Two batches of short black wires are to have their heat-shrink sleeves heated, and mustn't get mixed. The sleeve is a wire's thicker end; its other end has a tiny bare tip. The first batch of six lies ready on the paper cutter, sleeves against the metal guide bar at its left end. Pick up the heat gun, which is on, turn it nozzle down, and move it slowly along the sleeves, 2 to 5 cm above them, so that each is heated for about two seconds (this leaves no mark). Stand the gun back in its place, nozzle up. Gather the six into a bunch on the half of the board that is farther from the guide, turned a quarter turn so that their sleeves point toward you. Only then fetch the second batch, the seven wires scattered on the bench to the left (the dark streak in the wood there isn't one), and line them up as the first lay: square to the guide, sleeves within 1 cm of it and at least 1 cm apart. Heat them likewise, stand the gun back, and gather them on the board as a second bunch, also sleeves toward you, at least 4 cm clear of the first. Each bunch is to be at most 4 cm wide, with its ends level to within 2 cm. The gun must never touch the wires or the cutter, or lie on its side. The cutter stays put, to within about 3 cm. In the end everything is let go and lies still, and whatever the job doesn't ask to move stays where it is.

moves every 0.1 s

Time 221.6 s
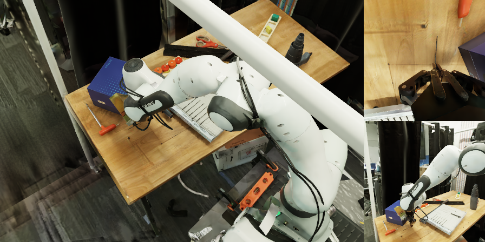C557 R457804447499600501443499582002e535674385

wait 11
R500481500500490499498
R501463500499481499498
R508453499499465499498
R515451499500454500498
R527462497500446500498
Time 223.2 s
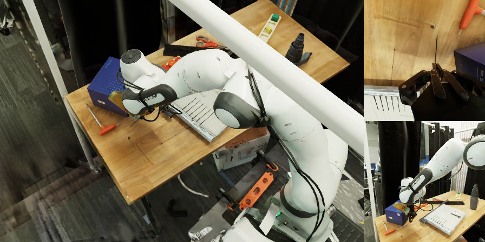C557 R456793447500600500424500565002e539669384

R539474494500443500498
R547487491500442499498
R548494490500441500498
R547497490501441501498
R546498490501440502498
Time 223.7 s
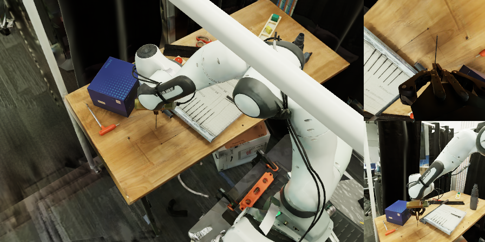C557 R472787445502600498400501492002e551659384

R545498491502440502498
R545497491502440503498
R545497492502441503498
R545496492502441503498
R544496493502441503498
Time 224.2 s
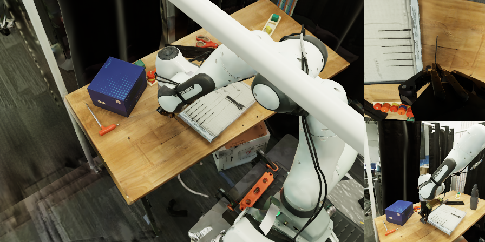C557 R486788442502600497426499433002e561653383

R544496494503440503498
R543496494503440503498
R543496494503440503498
R542495494503441503498
R542495495503441503498
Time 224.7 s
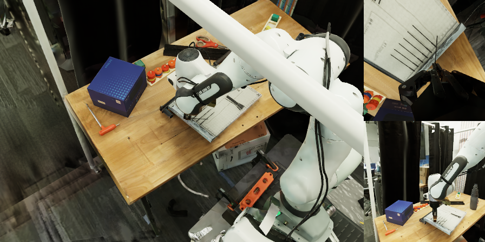C557 R504788439502600496499496400002e570648380

R541495495503441504498
R540495495503441504498
R538498494503447504498
R535501493502452504498
R522507493502468504498
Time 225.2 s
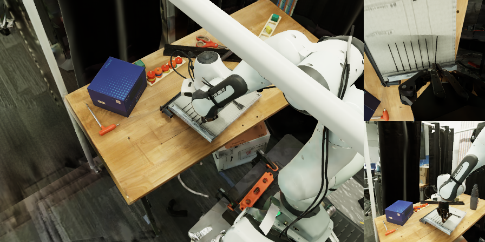C557 R519789436503600497561496421002e577644375

R509512495503481504498
R498513497503491504498
R493512498503495503498
R491511501502496503498
R490511503502497503498
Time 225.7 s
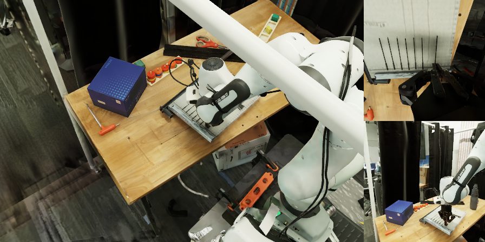C557 R522792433502600497568496427002e577644375

R491509505503497503498
R491507506503497503498
R492505506503497502498
R493503506503497502498
R493503506503497502498
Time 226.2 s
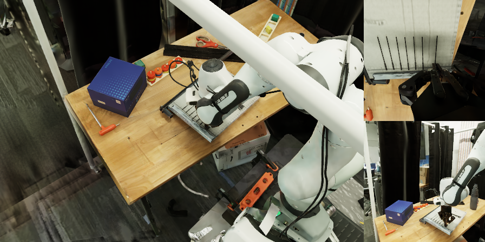C557 R521793433502600498569497428002e576645376

R493503506503498502498
R494503505502498502498
R497503503
R499502503
R500500502
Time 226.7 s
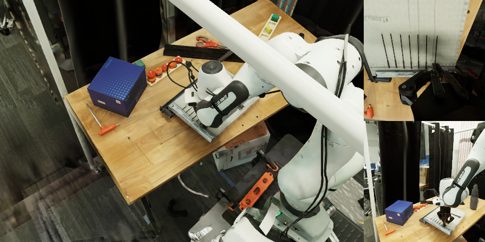C557 R519794434500600500570500429002e576645377

R501499502
hold
hold
hold
hold
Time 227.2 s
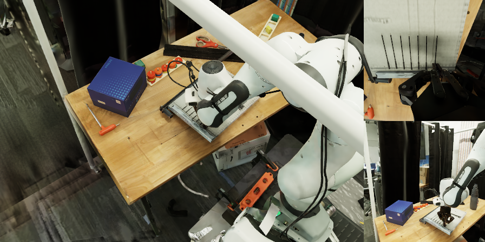C557 R520794434500600500570500429002e576645377

R500499501500500500514
R500498501500500500509
R500484501500500500507
R500470500
R516456508495502502500
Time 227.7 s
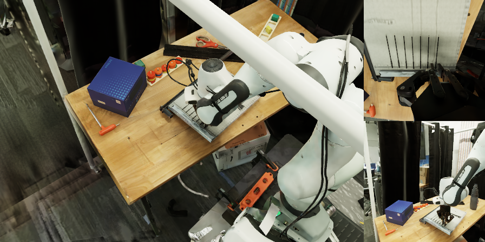C557 R519793435500600501571501429011e576645376

R532446515491505504500
R551445521488508507516
R564448524486510510516
R571454520485512511525
R571457516486514513516
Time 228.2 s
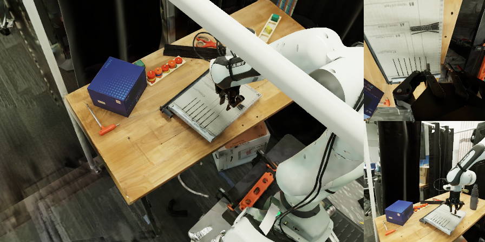C557 R538776445493599489564496423029e585641366

R569460512487515514521
R566461509488516514512
R565462507489517515523
R565463507490518516514
R565465508492519517523
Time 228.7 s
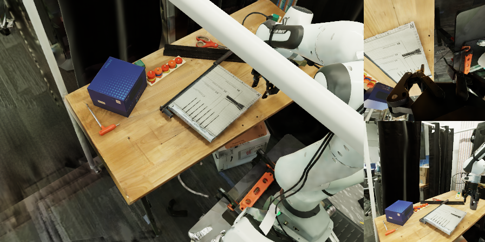C557 R572762452474594479545493411060e594640362

R565466510493520518516
R565469513494521520520
R565470516495522521514
R565475523496524523505
R566480529497525525500
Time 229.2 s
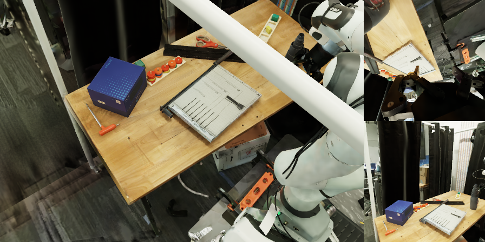C557 R602752456450585486519495402082e601641365

R565487538499527529500
R564493547501527532500
R557501558504527536500
R551508568506526538500
R536516572507522537500
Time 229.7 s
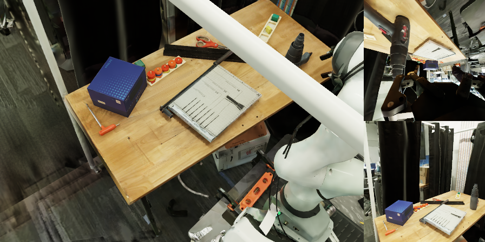C557 R626749471420558515481499402082e612648383

R525521572508518535500
R512520565509512529500
R503517559509508525500
R497510549508505520500
R496504542508504517500
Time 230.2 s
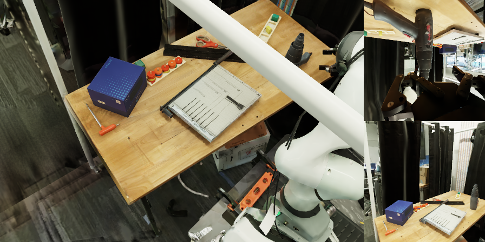C557 R631758490411529534464498407082e624664402

R496497529506502511500
R498492519505501507500
R498489512504500505500
R498487509504500504500
R497488508503500504500
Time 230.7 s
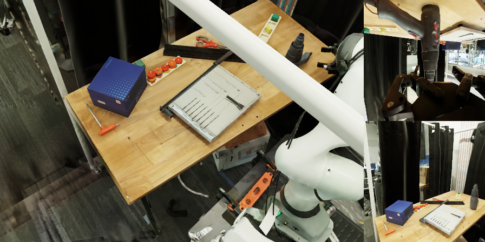C557 R631759495410523536463499407082e627669406

R496490507503500504500
R496493505502500503500
R497497504
R498500502
hold
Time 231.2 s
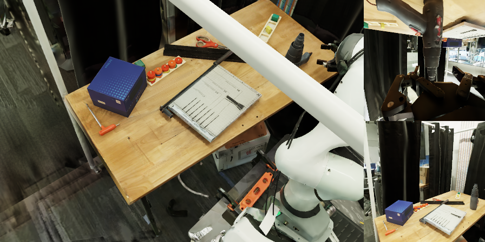C557 R630757496409519537462500407082e627669406

hold
hold
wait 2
R486500507
R473500515
R460501520
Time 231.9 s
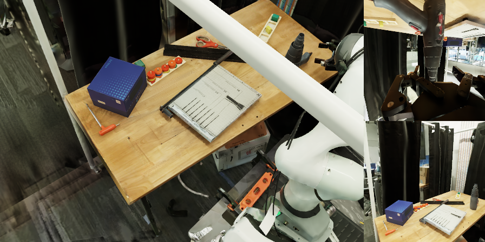C557 R627756499409518536463500407082e626670407

R452503522
R451507520
R452508517498502498500
R465520510498503498500
R477531505498503498500
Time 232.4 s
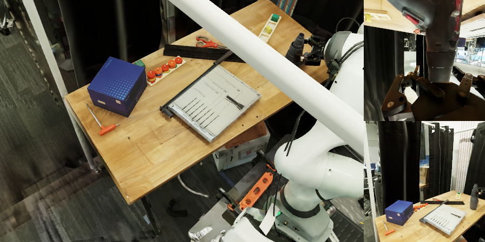C557 R609760507408518534465500406082e620670410

R490537499498503498500
R498541497499503499500
R501537495499503499500
R501532495
R501520497
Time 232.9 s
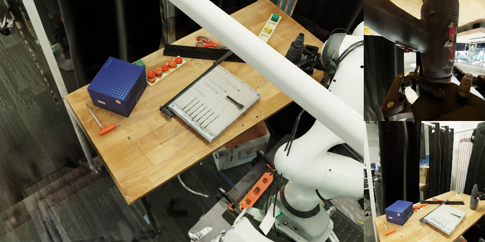C557 R607772505408518535464499407082e621675414

R502511500
R502504501
R502502502
R503502502
R502502501
